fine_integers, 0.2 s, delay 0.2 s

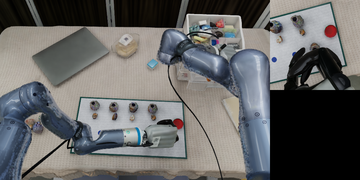R 495 -298 194, 40 16 -90, 36 -93 0, 16, tips -14 99 108, -30 119 133, -30 80 81, -46 82 72, -61 84 62. L 293 -118 75, 41 -9 -91, -28 -96 -3, 51, tips 24 92 119, 42 137 132, 35 83 75, 52 79 71, 66 78 58. Camera 9 -4 871, 49 -1 -87, 0 -100 1
49537,-29772,19408,-29364,-5499,-6632,1559,-1436,9890,10831,-3041,11870,13260,-3047,8024,8093,-4574,8173,7200,-6078,8358,6160,29269,-11829,7533,30090,-4365,6605,5144,2404,9223,11880,4217,13692,13218,3473,8267,7450,5211,7916,7092,6597,7788,5756

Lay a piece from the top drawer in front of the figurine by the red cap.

48853,-28595,21682,-29093,-6508,-6571,0,-1438,9887,10838,-3046,11927,13279,-3047,8024,8092,-4569,8174,7189,-6078,8358,6160,29287,-9301,8549,30373,-4168,6585,5808,2377,9285,11811,4217,13682,13218,3470,8269,7443,5211,7916,7092,6595,7788,5753
